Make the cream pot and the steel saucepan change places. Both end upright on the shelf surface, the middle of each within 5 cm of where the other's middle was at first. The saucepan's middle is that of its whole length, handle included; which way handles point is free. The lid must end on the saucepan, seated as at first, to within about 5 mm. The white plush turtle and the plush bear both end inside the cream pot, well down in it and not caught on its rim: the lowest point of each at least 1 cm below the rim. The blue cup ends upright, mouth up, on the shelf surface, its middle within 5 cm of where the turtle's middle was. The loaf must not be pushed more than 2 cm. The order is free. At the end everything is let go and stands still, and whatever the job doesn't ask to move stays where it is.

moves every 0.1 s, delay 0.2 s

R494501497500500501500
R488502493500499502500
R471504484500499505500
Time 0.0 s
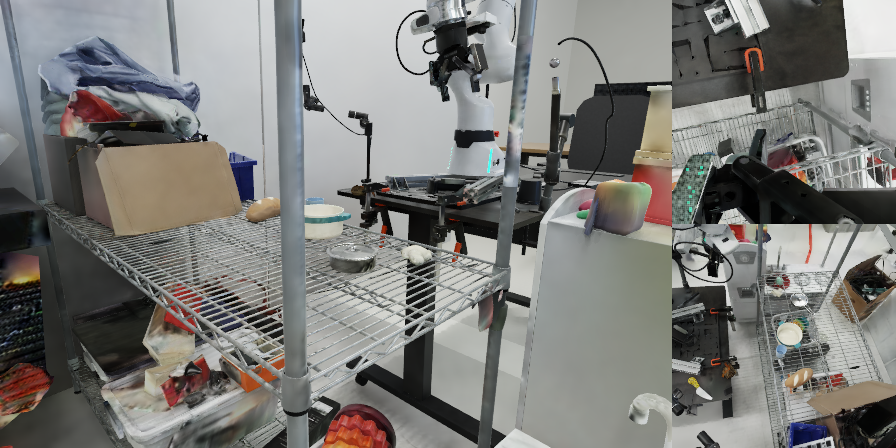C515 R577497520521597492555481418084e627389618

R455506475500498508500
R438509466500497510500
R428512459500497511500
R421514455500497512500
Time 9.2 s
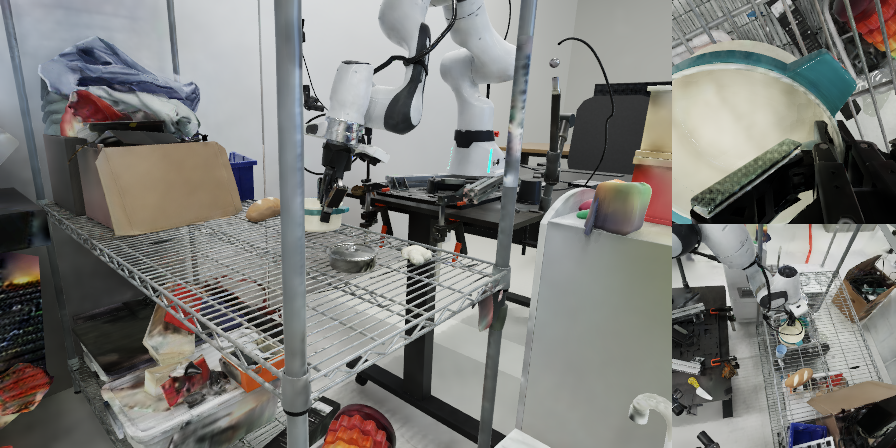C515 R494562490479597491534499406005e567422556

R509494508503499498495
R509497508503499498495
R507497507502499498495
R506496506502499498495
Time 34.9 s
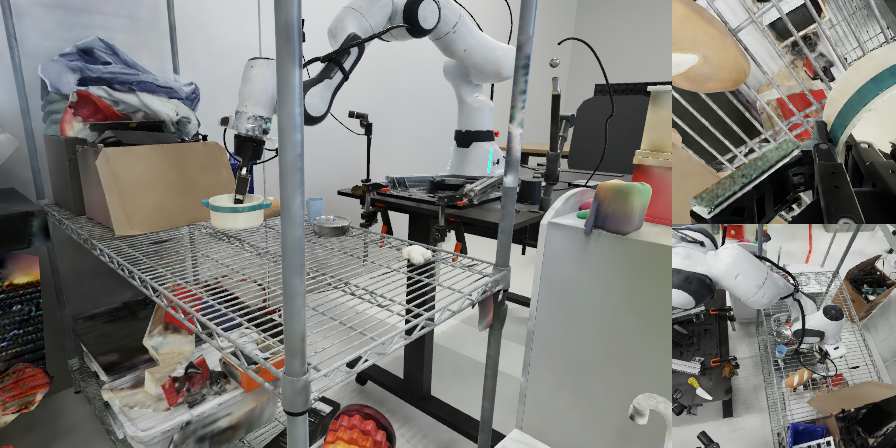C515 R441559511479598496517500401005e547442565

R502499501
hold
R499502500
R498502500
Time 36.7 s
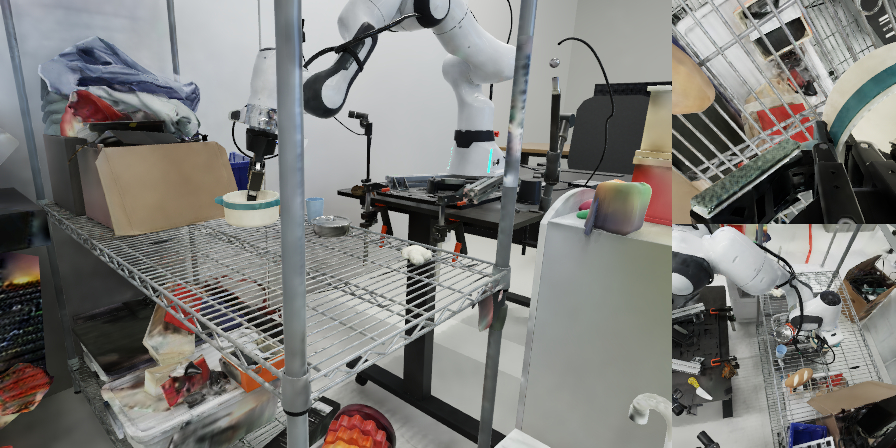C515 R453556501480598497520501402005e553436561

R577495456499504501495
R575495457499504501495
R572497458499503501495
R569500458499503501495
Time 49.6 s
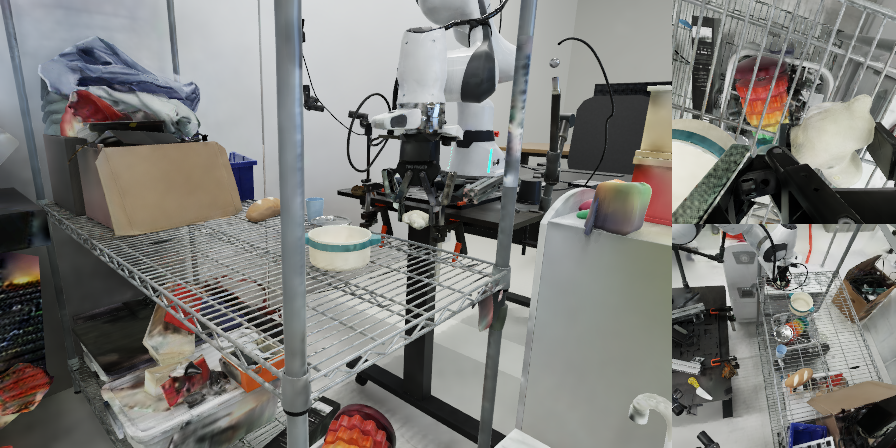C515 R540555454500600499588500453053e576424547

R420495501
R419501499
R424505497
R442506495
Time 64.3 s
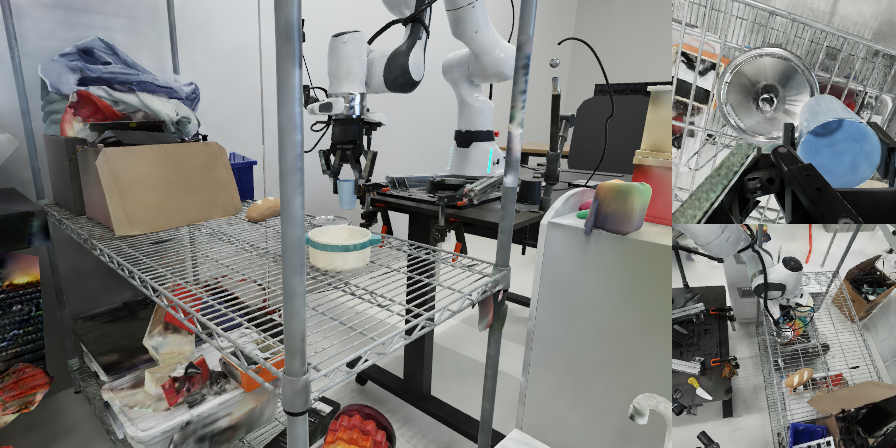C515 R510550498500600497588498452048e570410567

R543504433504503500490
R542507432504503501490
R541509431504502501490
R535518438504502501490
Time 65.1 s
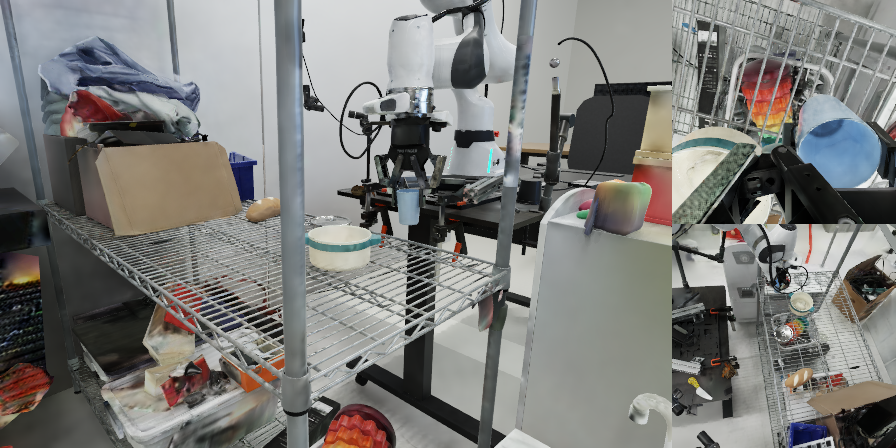C515 R539550460502600497588497452048e578418551

R492541493503503503490
R490531494502502503490
R491523493501502504490
R493515493501502504490
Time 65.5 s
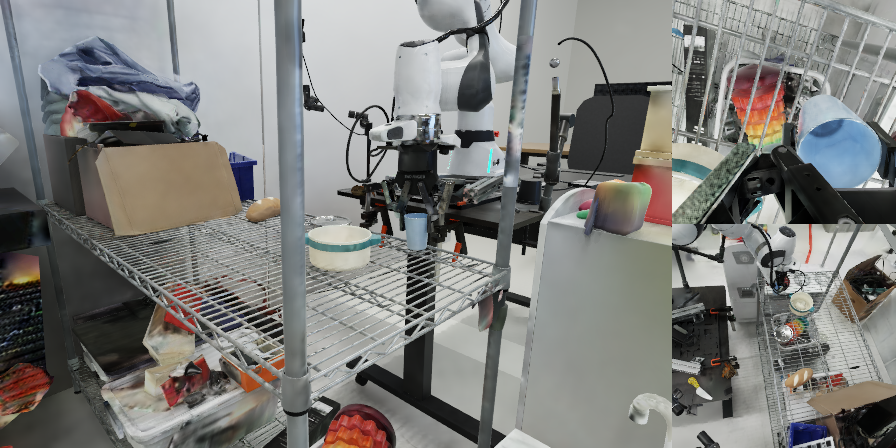C515 R541562458503600499587497451048e577426546

R494510494501502504490
R494507495501502504490
R494506495501502504490
R495506496501501504490
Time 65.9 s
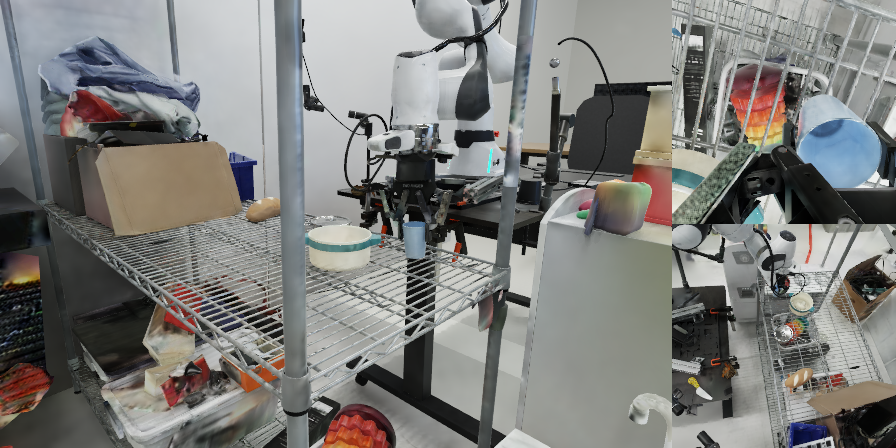C515 R541565457504600499587496451048e576429544

R496506497501501503490
R498505498
R498503499
R498501499
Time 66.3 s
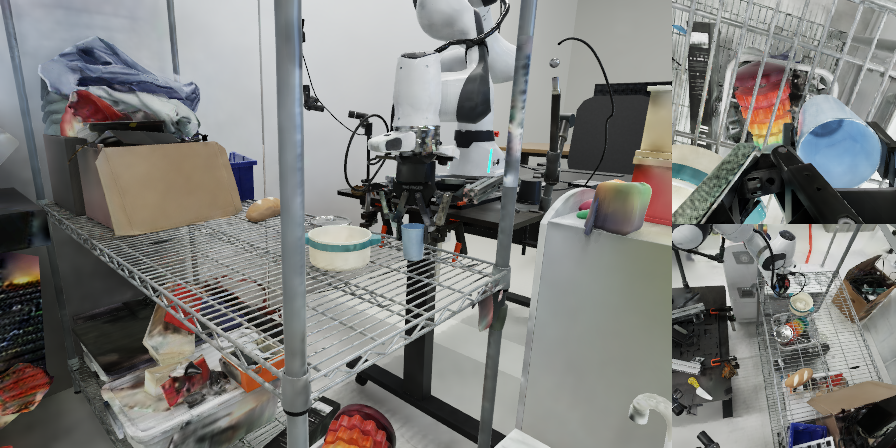C515 R540566456501600500587499451048e576429543

hold
hold
hold
R501499502
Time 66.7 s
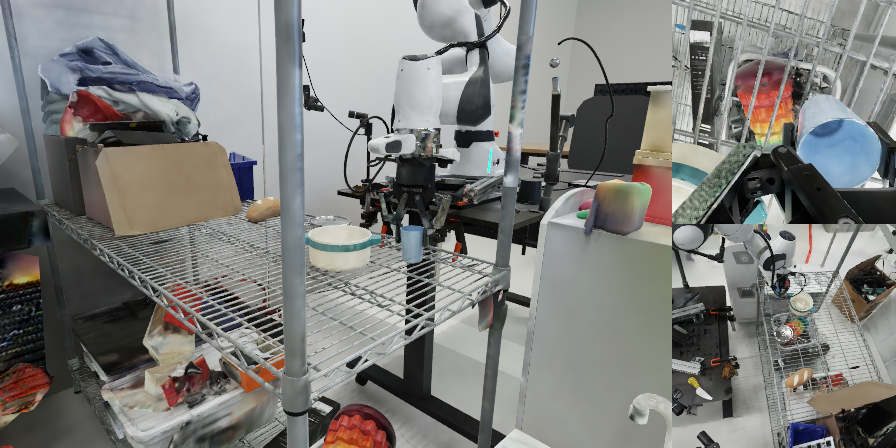C515 R539567456500600500587500450048e576430543

R501499502
R501499502
R501499502
R501499502
R501499502
R501498502500500500536
R501497502500500500536
R501490502500500500536
R501482502500500500530
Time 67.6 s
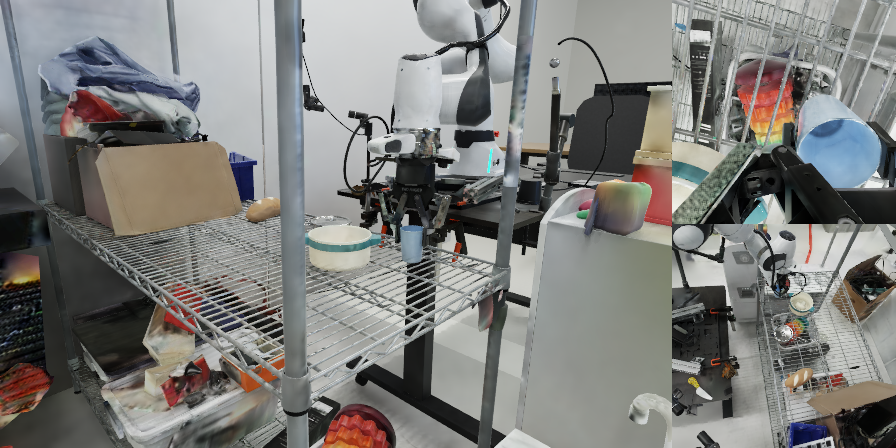C515 R539567456500600500587500450048e576430543

R501465503500501500522
R502450505501502500514
R502443521501506499506
R502442537502509498500
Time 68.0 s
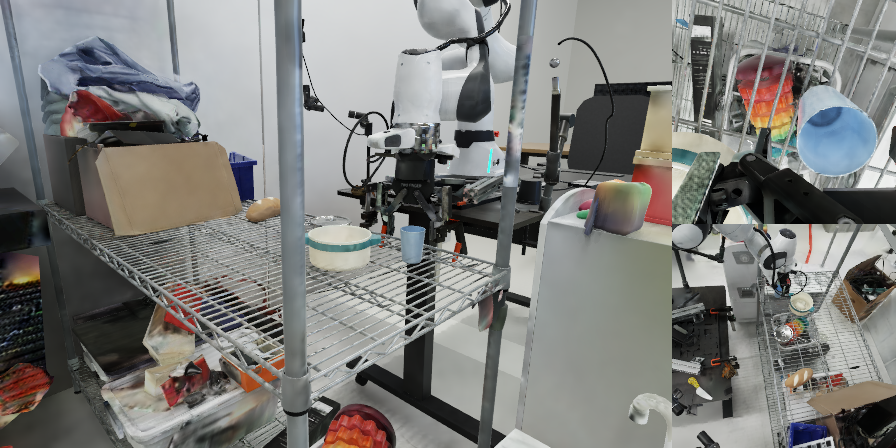C515 R538563454499600499587500450081e577428544

R500453561502512498500
R498465581502514497500
R497475594502516498500
R497481598500517498500
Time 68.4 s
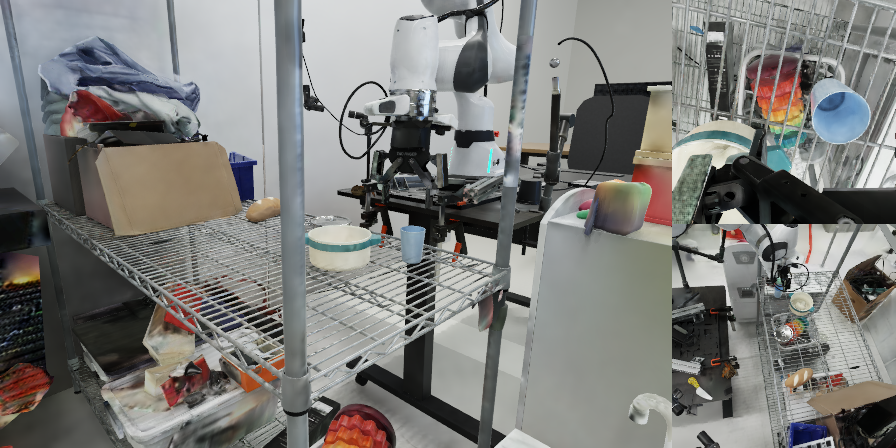C515 R535549461498600499583501444084e579418551

R498484597499517499500
R500484595498517499500
R500483593498517500500
R499483591498517500500
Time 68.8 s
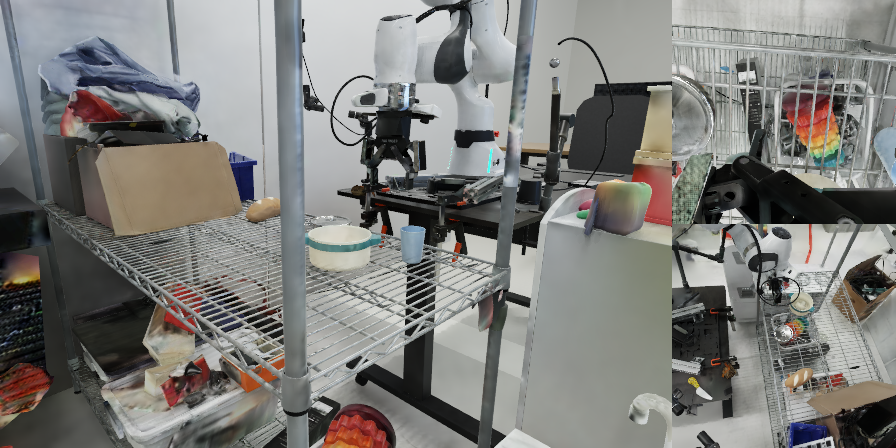C515 R531545487500600502573501432084e581406563

R498482590498517500500
R498482589498517500500
R497483588497517500500
R497483587497516500500
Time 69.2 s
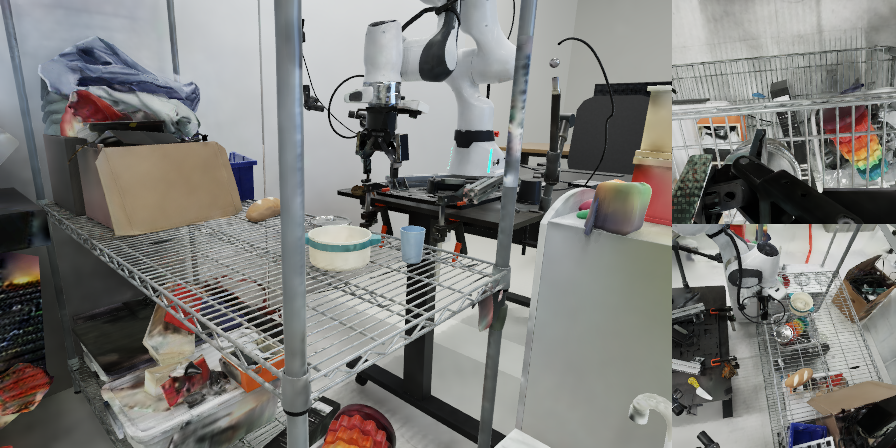C515 R528543514500600503561502421084e585398575

R496484586497515501500
R495484585497514501500
R495484584497514501500
R494484584497514501500
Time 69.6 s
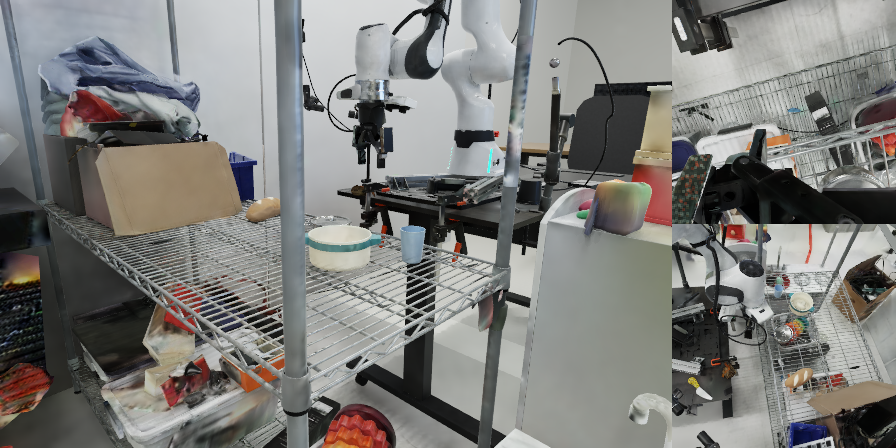C515 R524540540501600503546502411084e590392587

R493484583497513501500
R493484583498513502500
R493485578498512502500
R494487572498511502500
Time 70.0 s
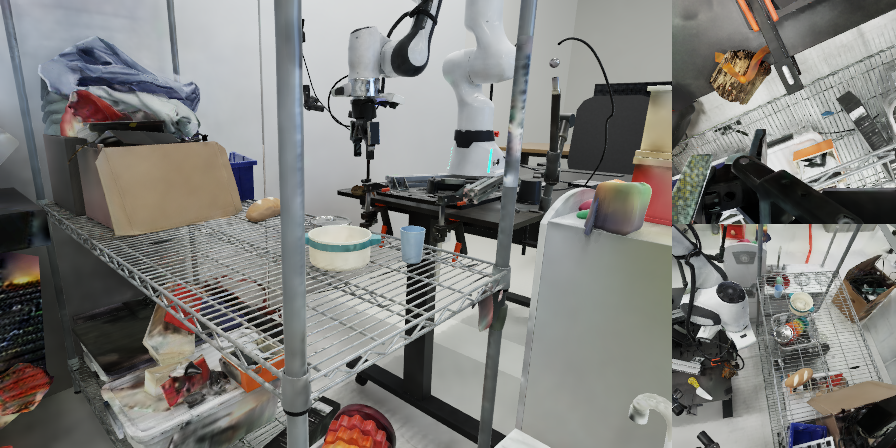C515 R521537565501600502531501405084e595389597

R497489554498508501500
R498491539499505501500
R501493521
R502494509
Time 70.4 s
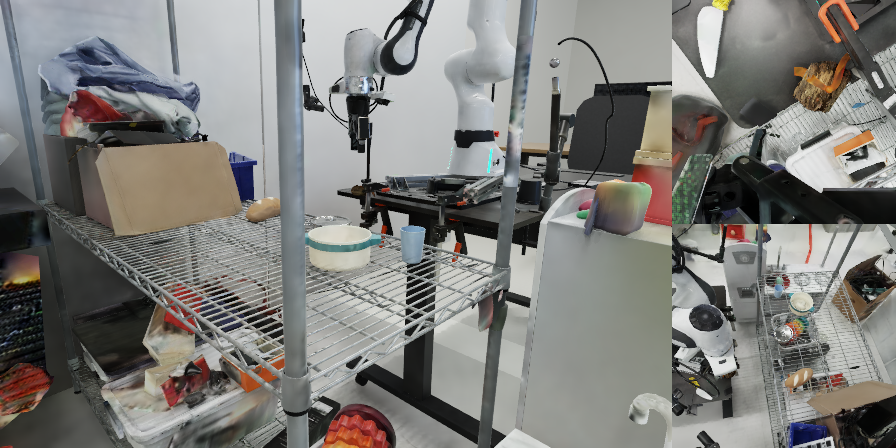C515 R518535586500600501518501402084e599388604

R503495504
R503495502
R503495502
R503495502
R503496503
R503497503
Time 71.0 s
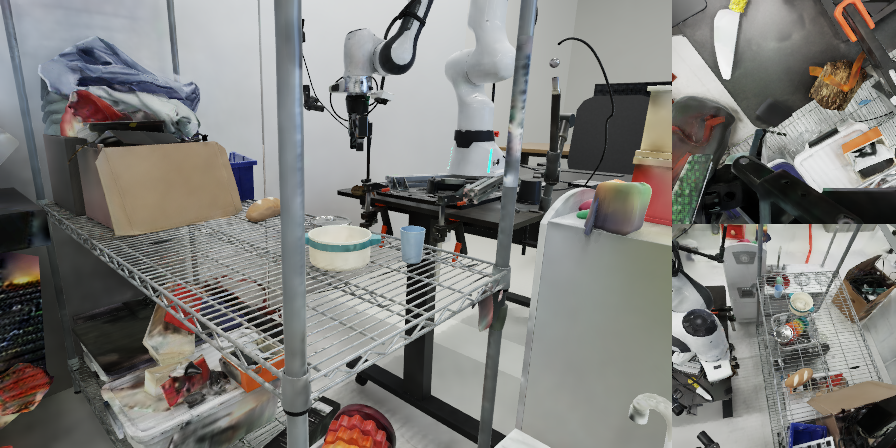C515 R518534590500600501516501401084e600388606

R502498502
R501499501
hold
hold
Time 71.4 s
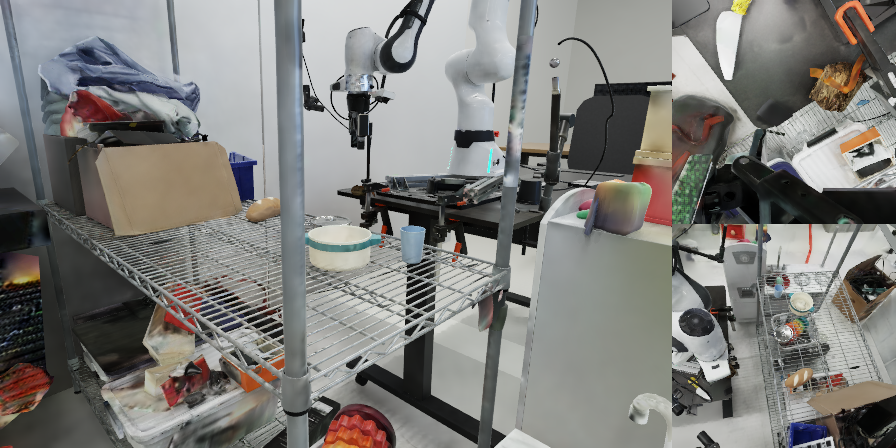C515 R519533590499600500517500402084e601387606

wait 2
R501507497500507500500
R502513494500514500500
R504524488500527500500
R504534482500537500500
R502543478500542501500
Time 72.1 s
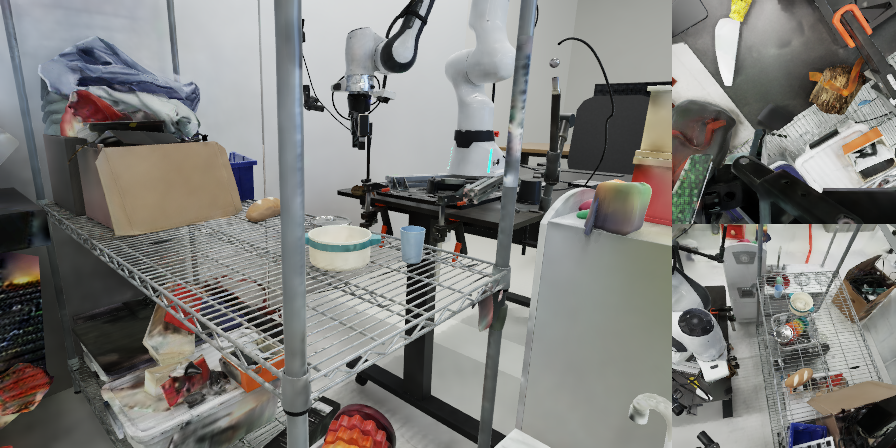C515 R520534590500600500511500401084e601387606

R501549477500543501500
R499551481500532501500
R497550487501520501500
R495548492501511501500
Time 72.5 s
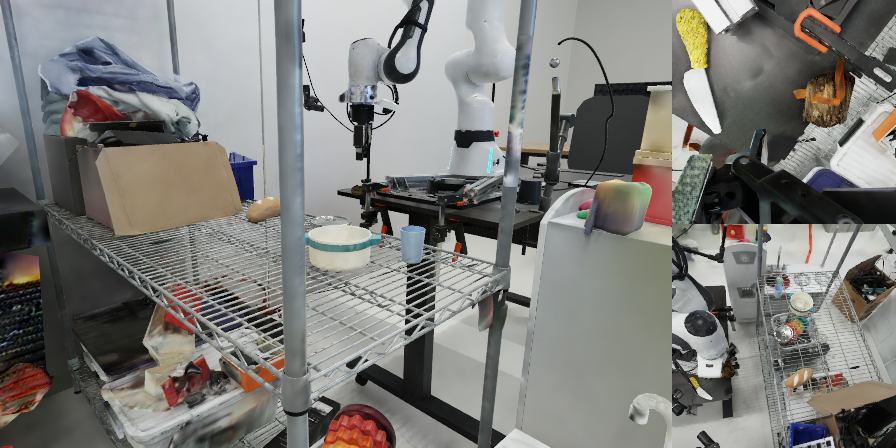C515 R522543586501600499475500403084e594389601

R493545494501507501500
R491540495501504501500
R490537497
R490533498
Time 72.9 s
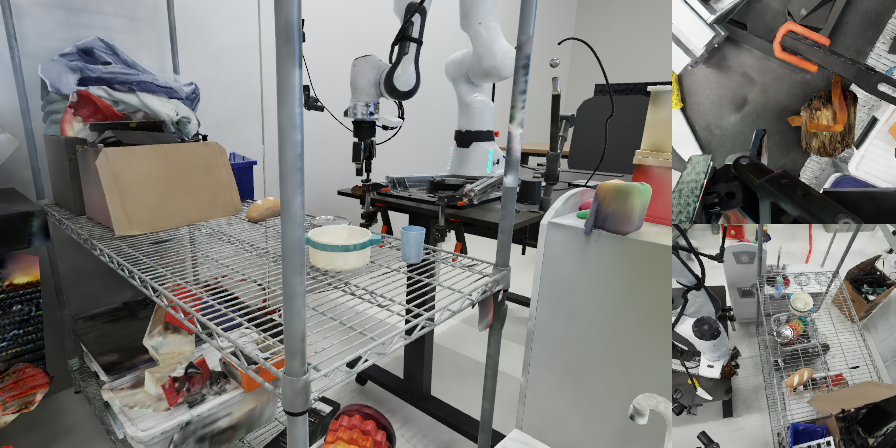C515 R524554584501600500464500407084e583393595

R491530499
R492523498
R492517498
R493512497
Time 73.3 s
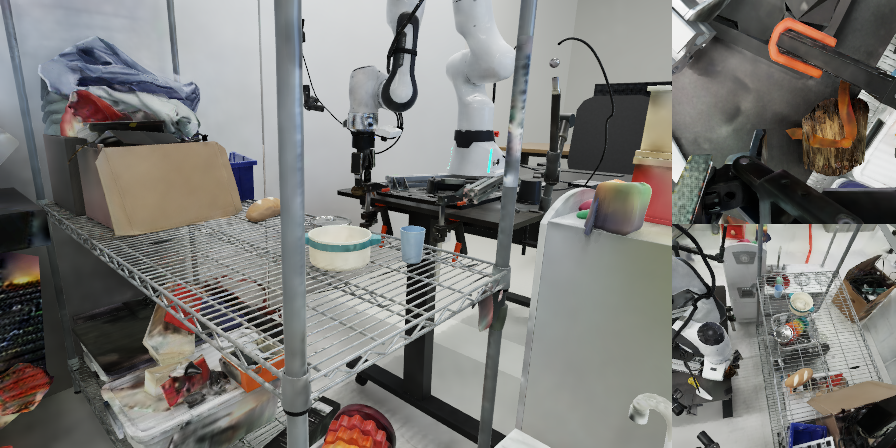C515 R523561584502600500464501407084e575397591

R493509497
R493508497
R494507497
R495507498
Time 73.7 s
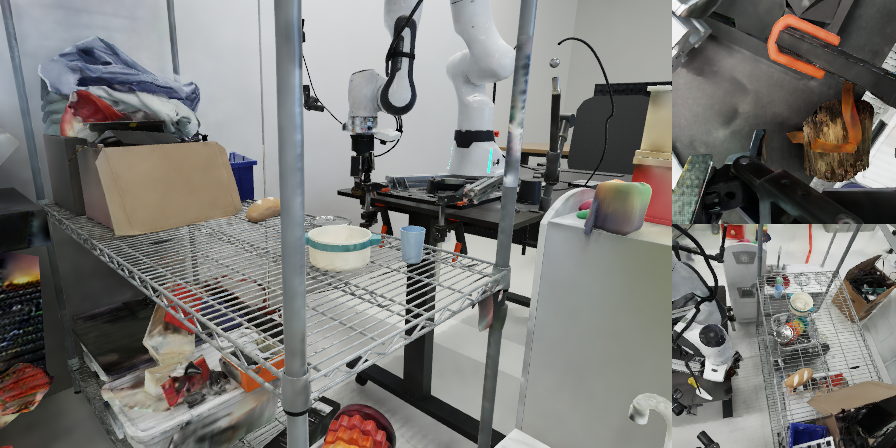C515 R523563584502600500464501407084e572399591

R497506499
R498504500
hold
hold
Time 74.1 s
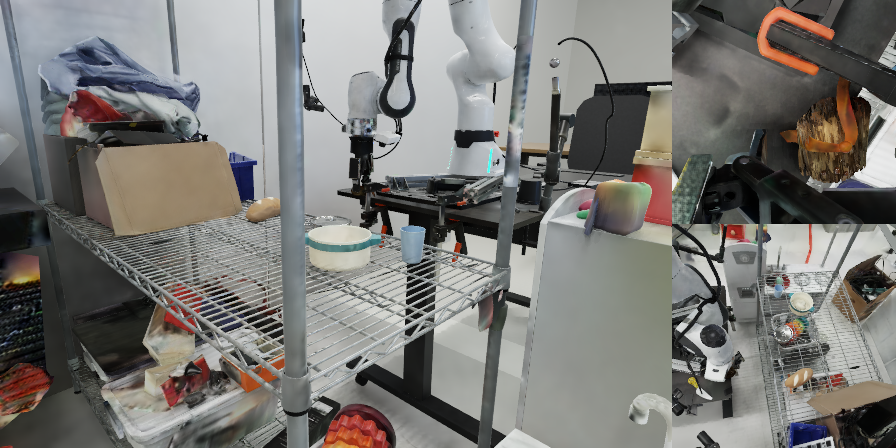C515 R521565583500600500463500407084e571400590

R500498500
R501498500
R501498500
R501498500
R501498500
R501498500
R501498500
R501498500
R501498500500500500460
R501497500500500500460
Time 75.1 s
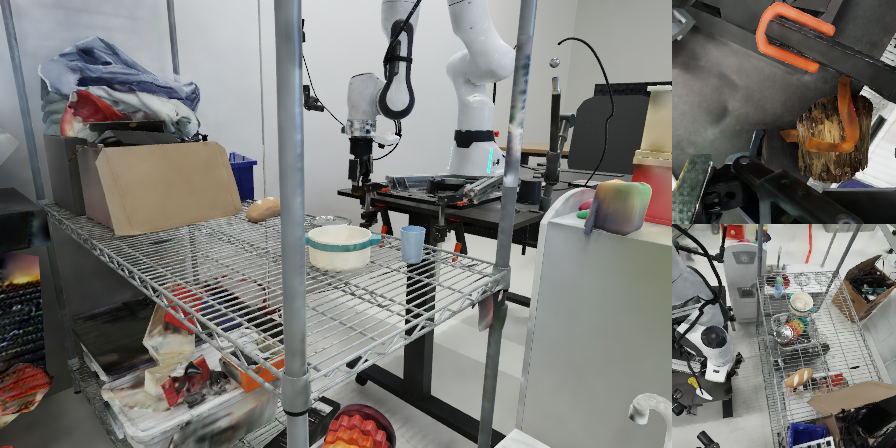C515 R521565583500600500463501407084e570401590

R501498500500500500460
R501498500500500500460
R502498500500500500460
R502498500500500500460
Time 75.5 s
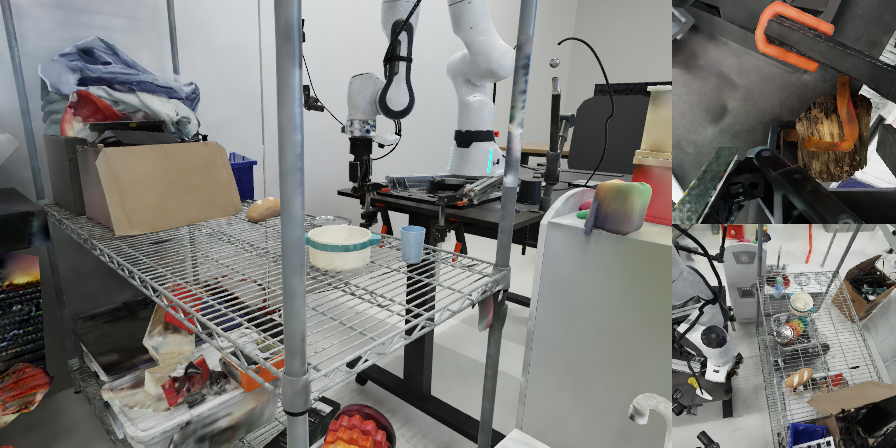C515 R521565583500600500463500407060e570401590

R502499500500500500460
R502500500500500500461
R502493500500500500470
R501486500500500500473
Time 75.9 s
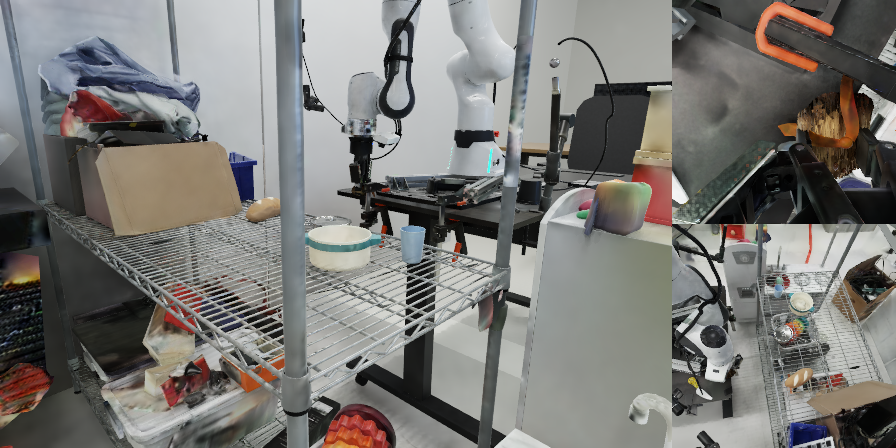C515 R521565583500600500463500407028e570400590

R500471500500500500473
R501457500500500499473
R502456498
R504459497
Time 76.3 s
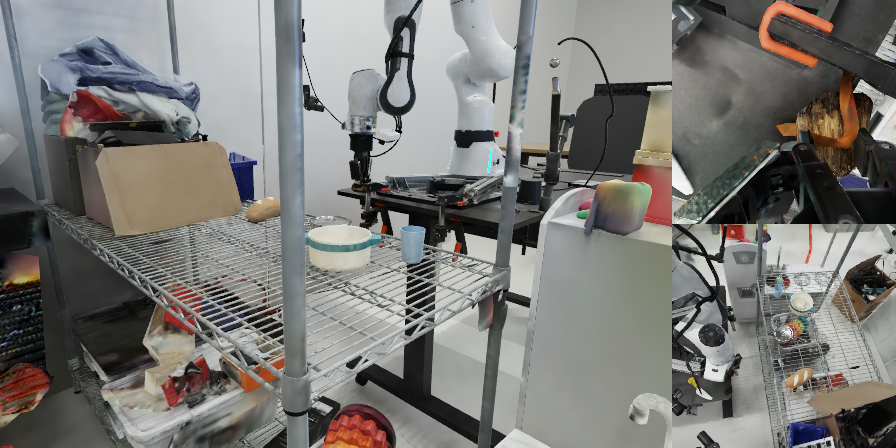C515 R521561584499600500463500407027e574398591

R506473498
R506486499
R505495500
R504500501
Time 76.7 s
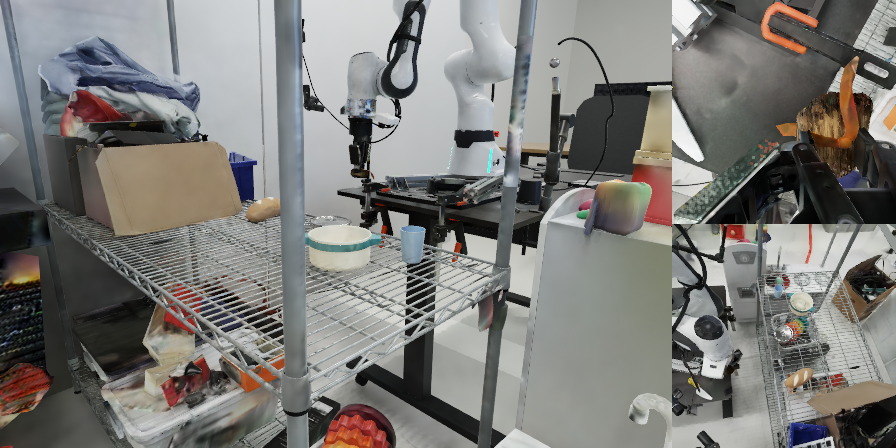C515 R520550583499600499464499407027e584392595

R502501501
hold
hold
hold
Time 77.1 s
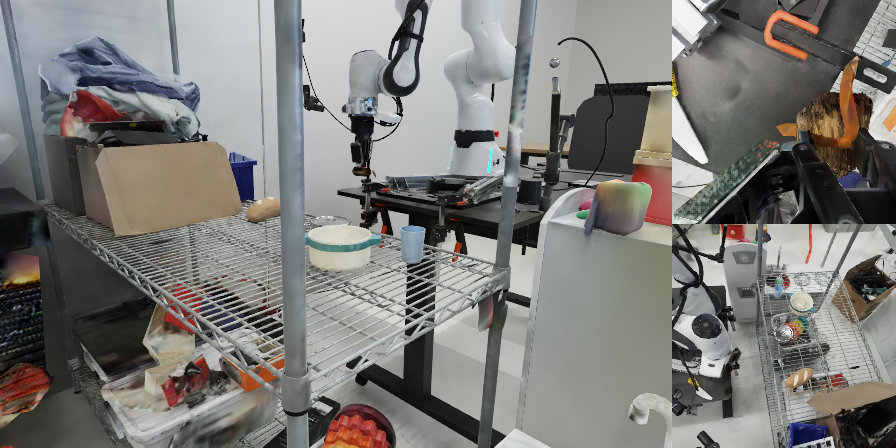C515 R521550583499600499464499407027e586392596

R498500499
R497499499
R497499499
R498500500
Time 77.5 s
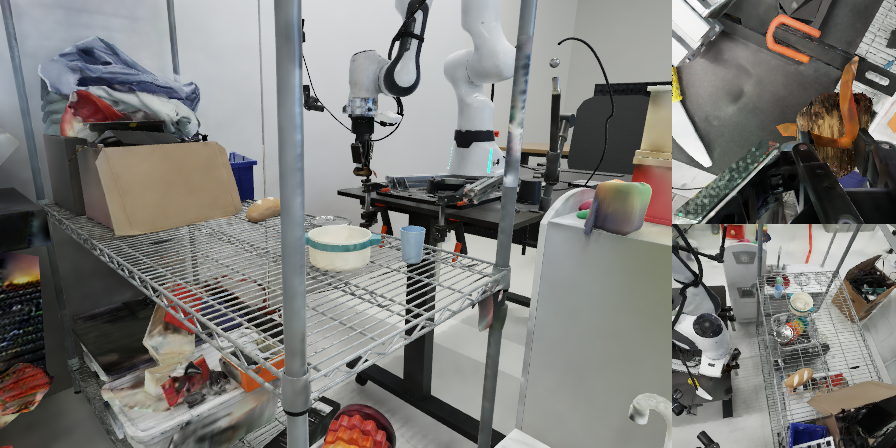C515 R522550583500600500463500407027e586392596

hold
hold
hold
R500494498
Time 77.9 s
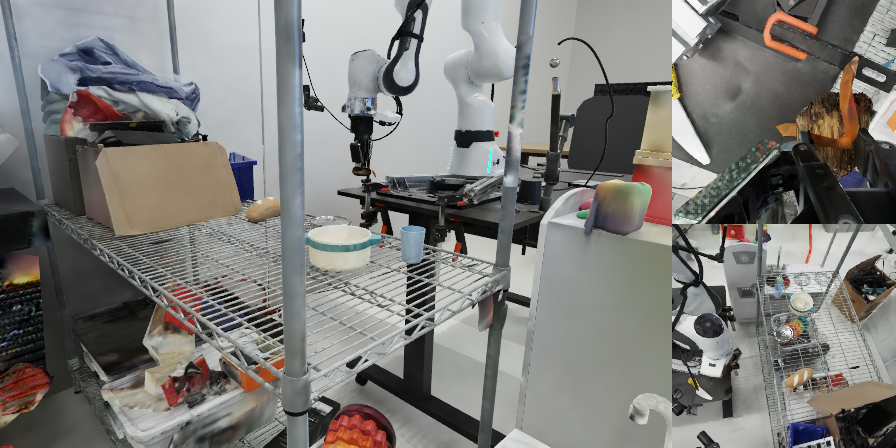C515 R521549583500600500462500407027e586391596

R499486496
R497479480500499500490
R494474463499498501490
R491479440
R490487424499497501490
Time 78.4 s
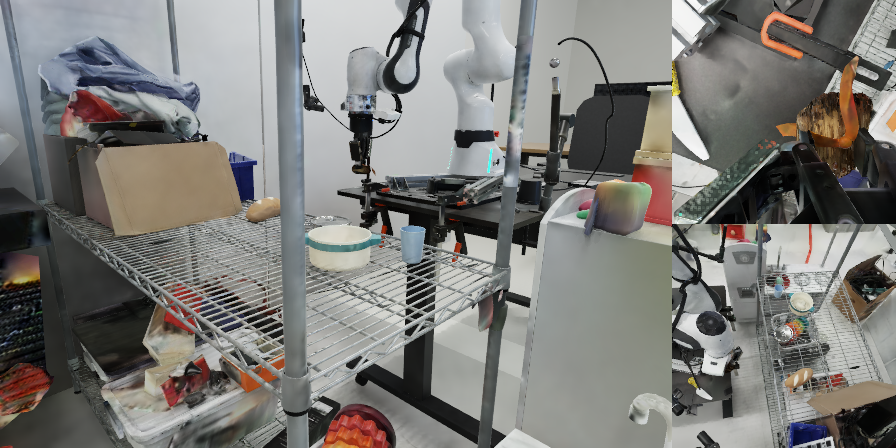C515 R521547581501600501463501407027e588391596

R489496414500497500490
R487503411500497499490
R485509411501497499490
R482513411
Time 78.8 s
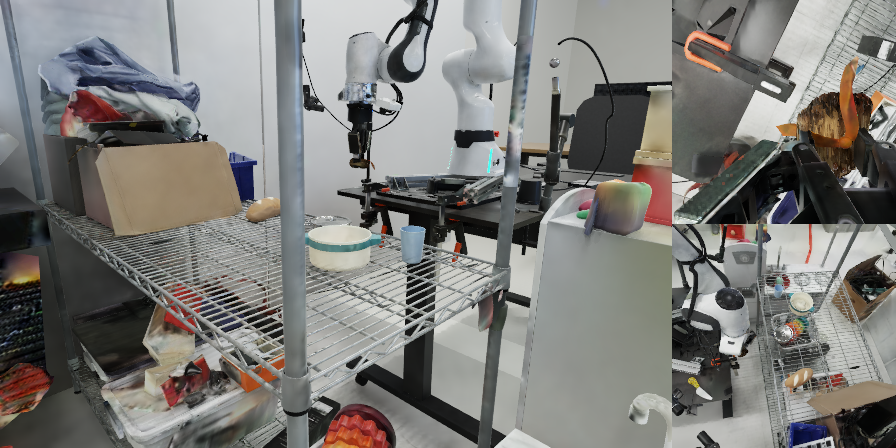C515 R518540560499600500467499406026e590391593

R482515410501498498490
R481515409500498498490
R481515408500498498490
R482515408500498498490
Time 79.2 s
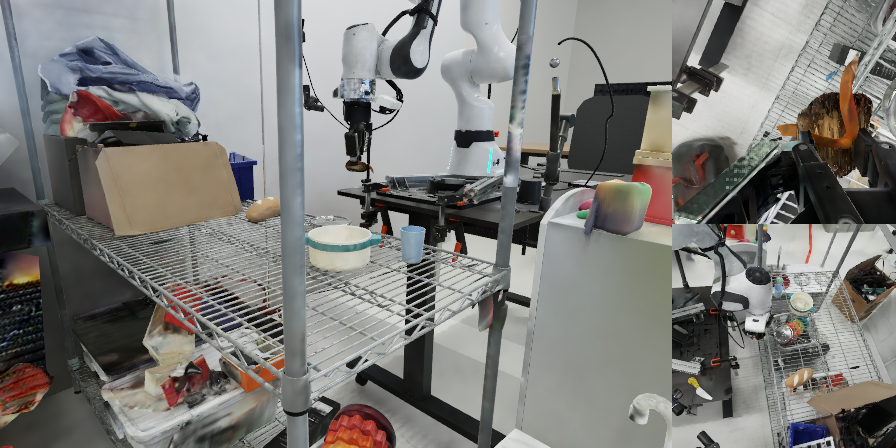C515 R514540534499600500470500405026e586395582

R482515407500498498490
R483516405500498498490
R482519405500498498490
R482522404499497498490
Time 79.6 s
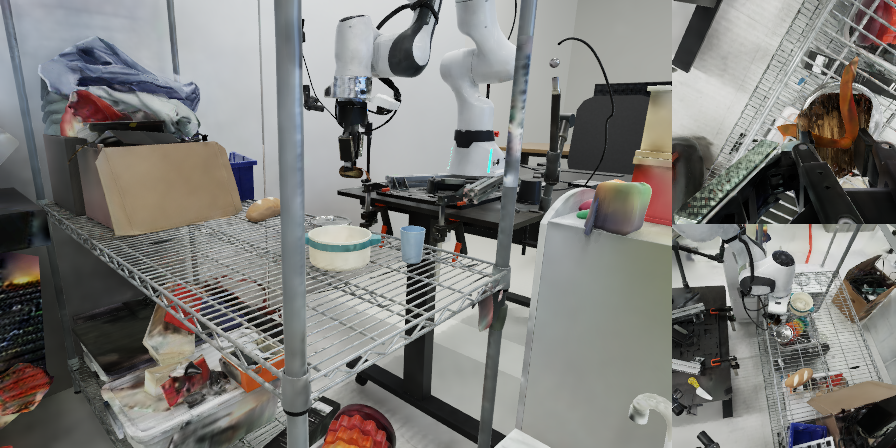C515 R510540509499600501473500404026e580402571

R482527404499497498490
R482531404499497498490
R483533409
R484534414500498498490
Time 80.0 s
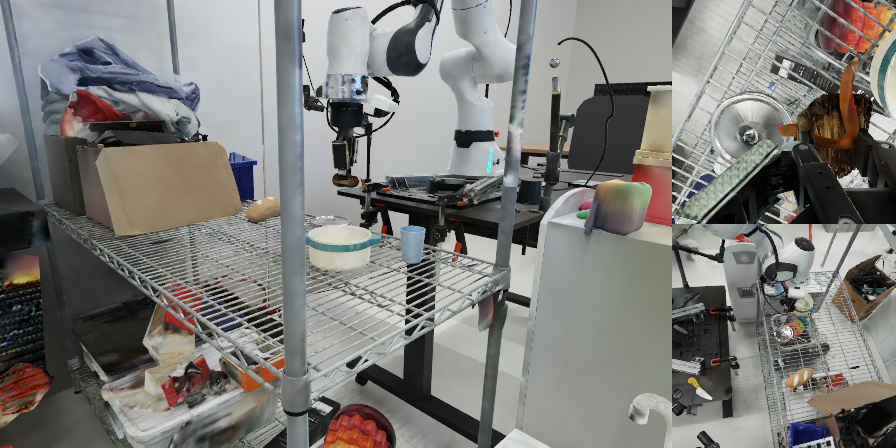C515 R506542484499600501477500403026e575414558

R486531430
R488527445
R491521464
R494516478
